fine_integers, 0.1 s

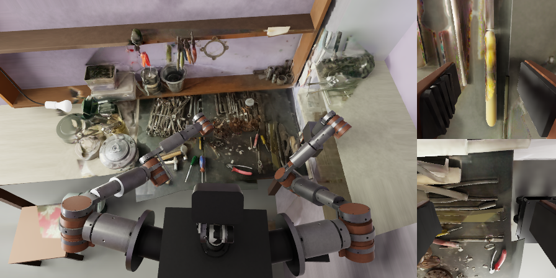R 461 -447 184, 1 1 -100, -100 0 -1, 72. L 604 88 37, 20 2 -98, 8 -100 0, 46. Camera -149 17 1300, 51 1 -86, 3 -100 0
46056,-44692,18420,-22064,22155,55,7194,60436,8833,3690,-31124,-1308,-3149,4612

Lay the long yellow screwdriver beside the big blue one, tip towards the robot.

45975,-44911,18335,-22063,22190,63,7194,60307,8836,3314,-31122,-1309,-3152,2850
